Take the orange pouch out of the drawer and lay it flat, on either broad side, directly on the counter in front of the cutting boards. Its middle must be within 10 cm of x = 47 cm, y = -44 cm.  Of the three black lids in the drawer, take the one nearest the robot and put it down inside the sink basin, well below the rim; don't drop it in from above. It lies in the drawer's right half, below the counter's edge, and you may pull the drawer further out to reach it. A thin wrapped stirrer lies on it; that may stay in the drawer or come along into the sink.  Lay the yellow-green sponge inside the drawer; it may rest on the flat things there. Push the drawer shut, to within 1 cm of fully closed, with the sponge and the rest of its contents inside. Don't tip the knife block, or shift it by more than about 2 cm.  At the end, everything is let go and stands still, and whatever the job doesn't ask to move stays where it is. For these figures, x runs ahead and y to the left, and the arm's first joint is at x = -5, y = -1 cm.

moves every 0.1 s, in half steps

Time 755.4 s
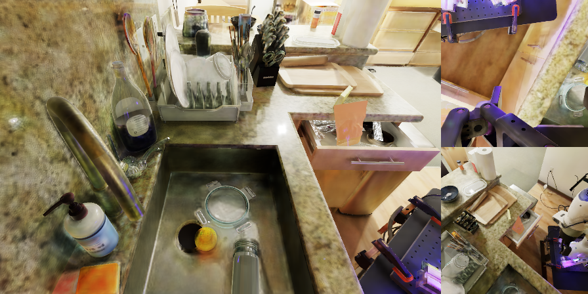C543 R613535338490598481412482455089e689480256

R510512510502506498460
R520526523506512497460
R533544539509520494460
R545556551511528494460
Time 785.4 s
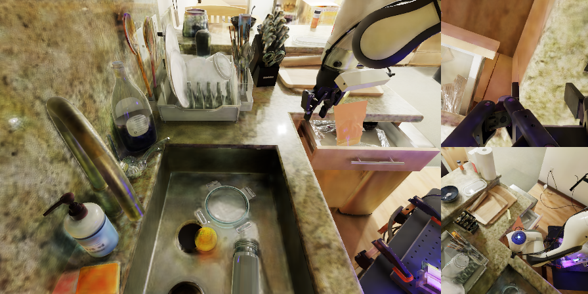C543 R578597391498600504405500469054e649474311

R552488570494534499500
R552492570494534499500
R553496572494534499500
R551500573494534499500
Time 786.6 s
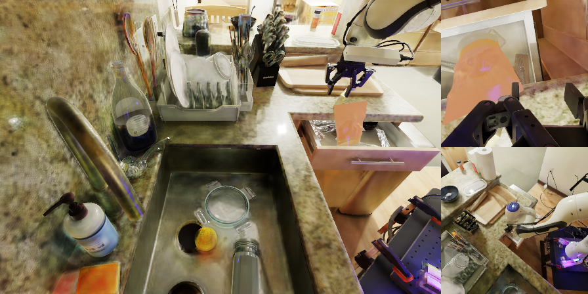C543 R608593421501600502403500523054e653478321

R553508576494534501500
R554508578494536501500
R552508578496536501500
R552510578496534503500
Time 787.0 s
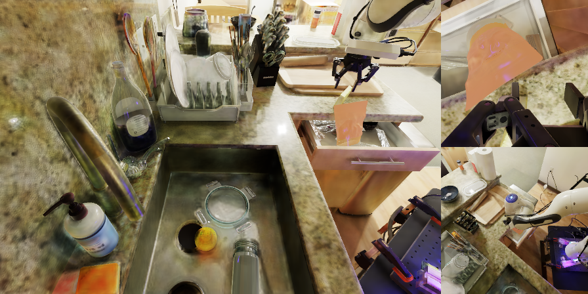C543 R618593431501600502409500541054e654480326

R552510578494534503500
R554512578494534503500
R552512578494532503500
R550514579494528503500
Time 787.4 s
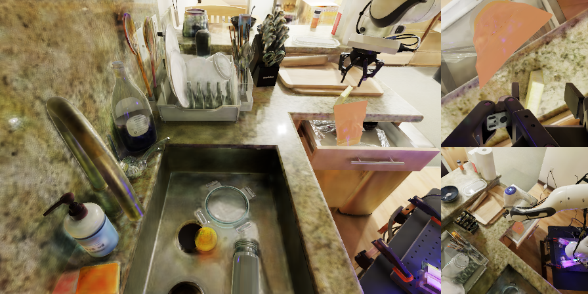C543 R628593442503600502417501556054e655483332

R546516579495524505500
R544520578495520505500
R526520560495514505500
R522520555495510505500
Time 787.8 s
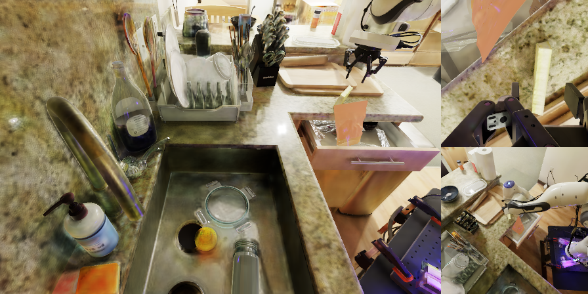C543 R636593451503600502423501563054e656488338

R515520550495508507500
R514518546495506507500
R513518542495504507500
R507516531495502505500
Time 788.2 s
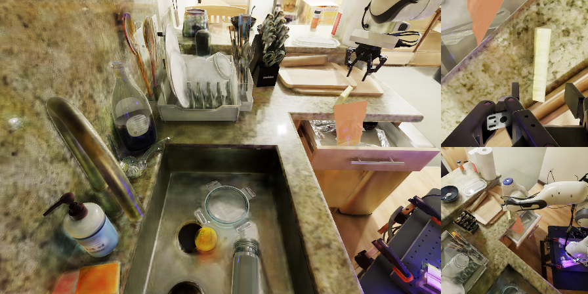C543 R640594456503600502425501566054e657491342

R503516528495500505500
R500516524495500507500
R502516524495500507500
R504518524495498507500
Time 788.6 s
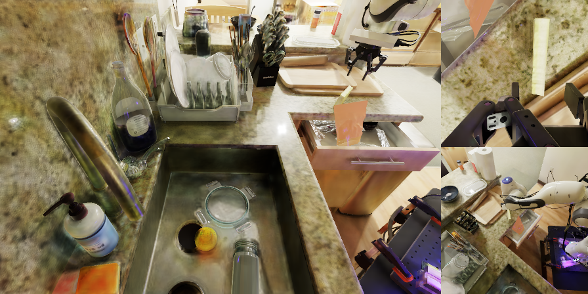C543 R641594459503600502426501567054e657493344

R506518523495498507500
R504518524495498507500
R501516520495496507500
R497516517495496507500
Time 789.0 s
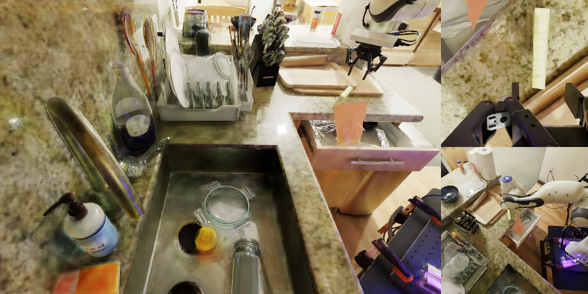C543 R643595461503600502427501568054e657494346

R494514511495494507500
R493514509495494507500
R493514507495494507500
R493514507495494507500
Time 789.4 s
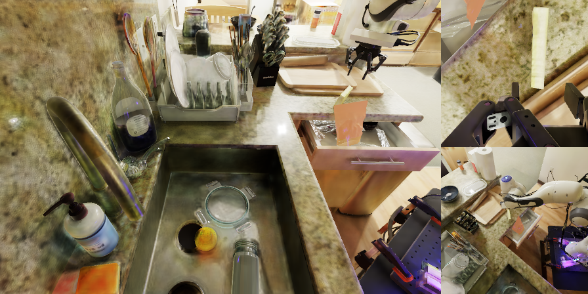C543 R643595461502600501426501567054e657495346

R495514507497496505500
R497510507
R499506504
hold
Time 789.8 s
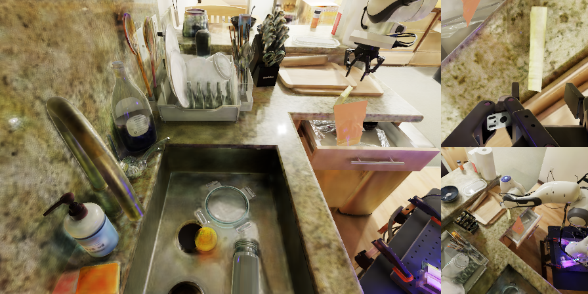C543 R642597462500600500425501566054e658497348

hold
R500496498
R499496496
R499498496
R501498496
R501498496
R499498496
R501498496
R501498496
R501498496
R501498496
R499498496
R499498496
R499500496
R499500496
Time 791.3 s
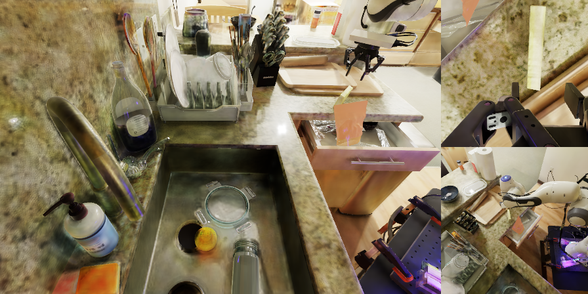C543 R642596463500600500425500566054e658497348

R499502496
R499502496
hold
hold
hold
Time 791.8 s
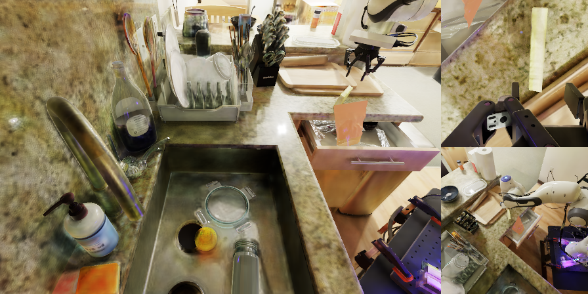C543 R642597462500600499425501566054e658497348

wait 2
R496512499500500500509
R493526493500500500509
R488540490502500500506
R484548491
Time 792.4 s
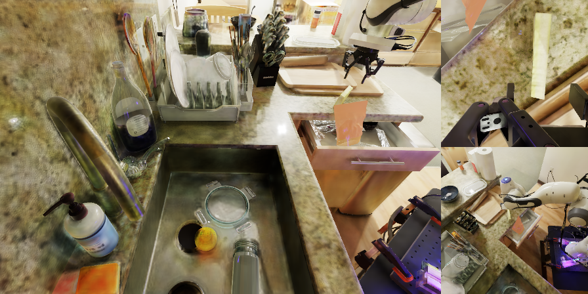C543 R642600460501600498425501566063e657496348

R485552492
R485552492
R489538498
R490534502
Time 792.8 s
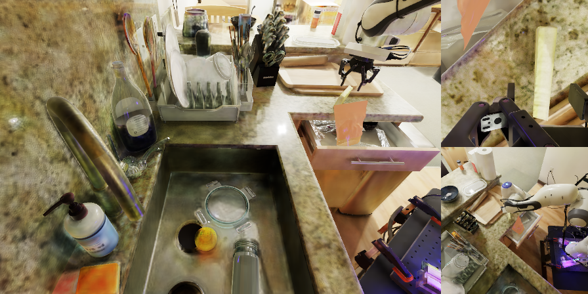C543 R640606457501600498424502565063e656496348

R490532504
R491532506
R491530508
R493528507
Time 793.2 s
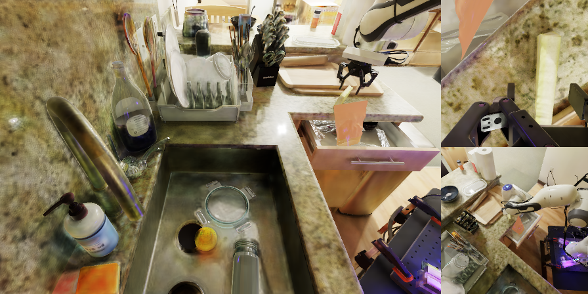C543 R639609456501600498424501565063e656497348

R493528509
R493528509
R492528512
R492526512
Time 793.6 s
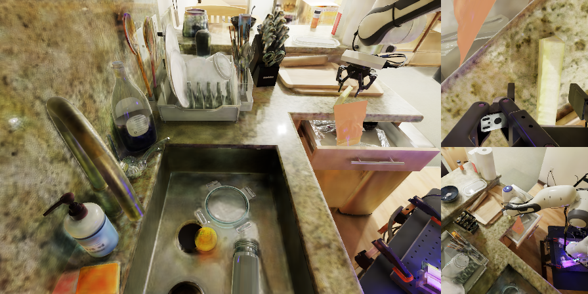C543 R638612455501600498424501565063e656497348

R494520513
R494516515
R497512517
R497512517
R497512517
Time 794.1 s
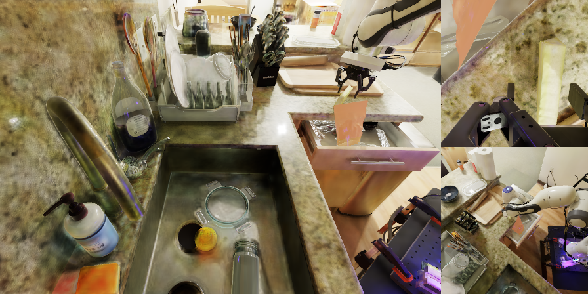C543 R638613455501600499424501566063e656497348

R497512517
R496510515
R498508513
R498502511
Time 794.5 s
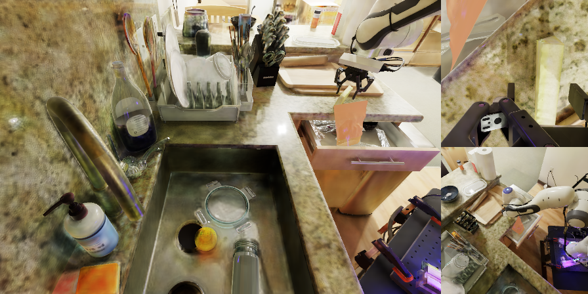C543 R637614455501600500425500566063e655498349

R499498508
R499496508
R501498504
hold
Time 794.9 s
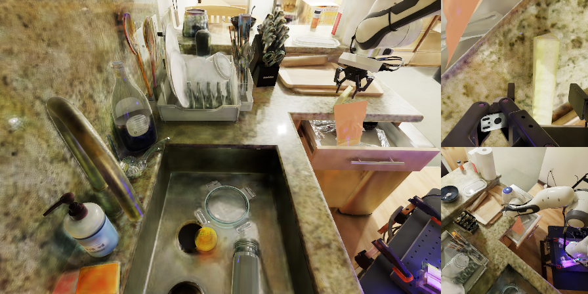C543 R637614457500600501425500566063e655498349

hold
hold
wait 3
R500498498498498500460
R500498498498498500460
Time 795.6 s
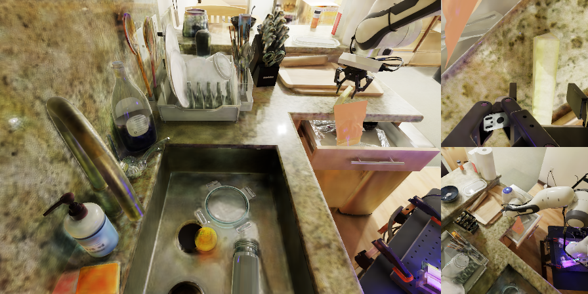C543 R637614457500600501425500566054e655498349

R500498498498498500460
R500500498498498500460
R500500498498498500463
R500500500500498500473
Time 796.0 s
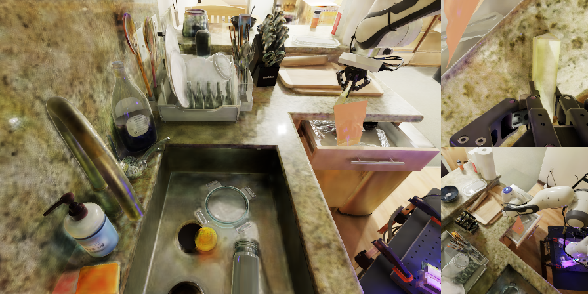C543 R637614457501600500425501566014e655498349

R500500500500498500484
R500500500500498500490
R500500500500498500490
R500500500500498500490
hold
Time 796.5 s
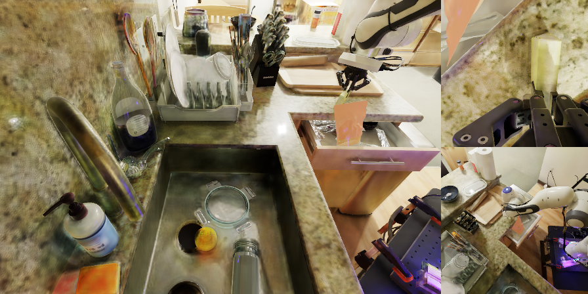C543 R637614457501600500425501566011e655498349

hold
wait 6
R501482496
R500466490
R499444484
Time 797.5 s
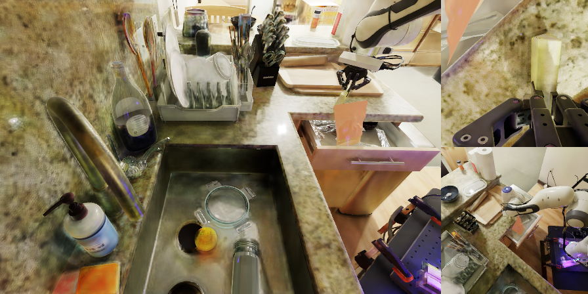C543 R637613457501600500424501565011e655498349

R500426478
R500436478
R501456480
R501478482
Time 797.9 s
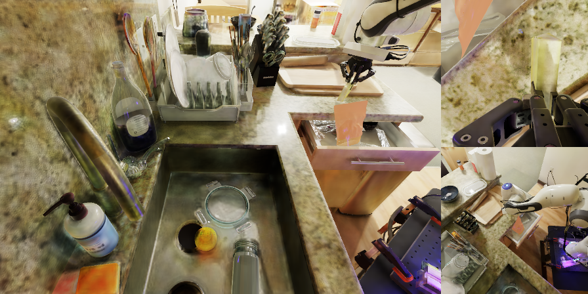C543 R637604456501600500424500565011e656495346

R501494482
R501498482
R499498484
R500494488
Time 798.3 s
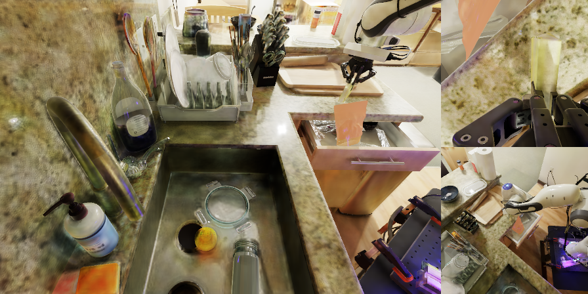C543 R637605455501600499424501565011e656494345

R499494494
R500494498
hold
R499502504
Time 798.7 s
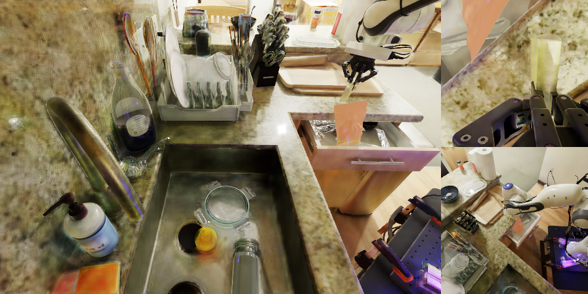C543 R637604453501600499424501565011e656493344

R499504506
R499504506
R499504506
R499502504
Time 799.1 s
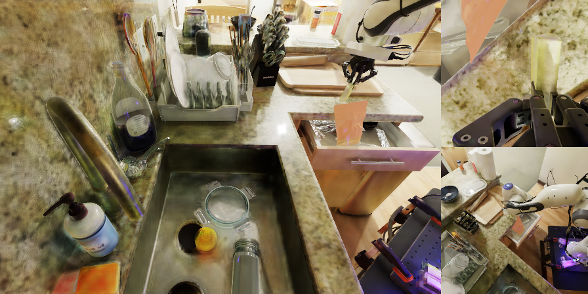C543 R637604454501600500424501565011e656493344

R499502504
R499502504
R500502502
R500502502
R500502502
R500502502
R501502504
R501502504
R501502504
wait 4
R516500501500494500490
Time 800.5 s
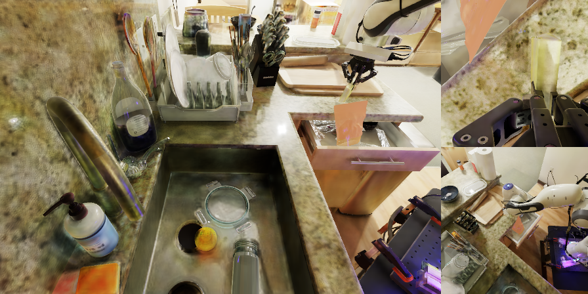C543 R638604454501600500424501565011e656493344

R536500498500488500490
R560500496500478500490
R580500491500472500490
R591500485500468502490
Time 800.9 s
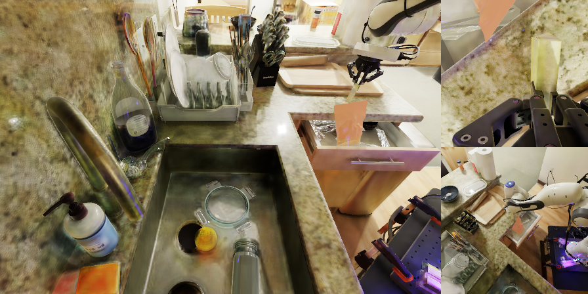C543 R646604455501600500418501558011e658493344

R596498480498466502490
R593496474498466502490
R590492470500466502490
R585490465500466502490
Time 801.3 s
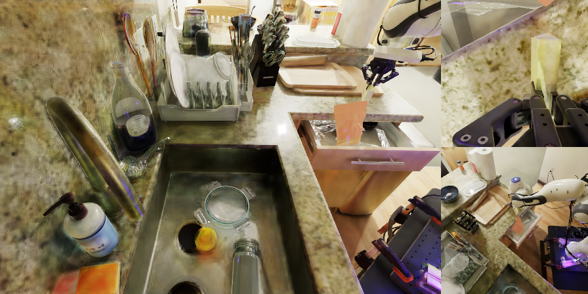C543 R661605454501600500410501544011e663492344

R583490462500466502490
R579492450501466504490
R575496441501466506490
R565500426501468508490
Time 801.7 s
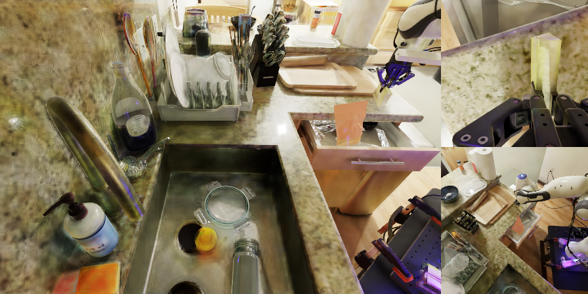C543 R674606451500600500404500529011e667490342

R554502414502472510490
R538502402502476510490
R525502394504480511490
R513502388504482511490
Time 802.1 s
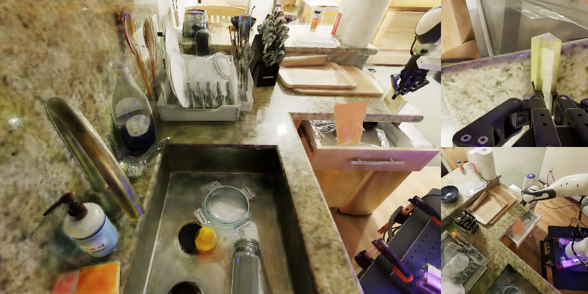C543 R682609441495600500402495518011e671486337

R509502385504484511490
R507510385504484513490
R506518390505486517490
R504534402504488522490
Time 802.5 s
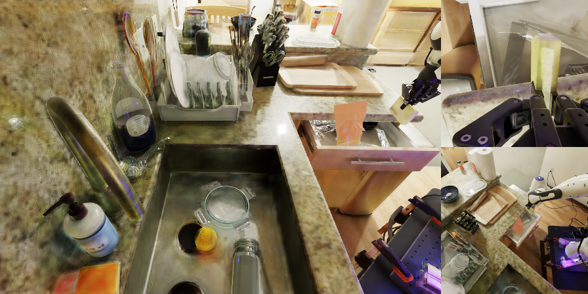C543 R684612427487599501402487512011e673482330

R502548415504490526490
R498562438505492530490
R494574452505492532490
R489594461502494534490
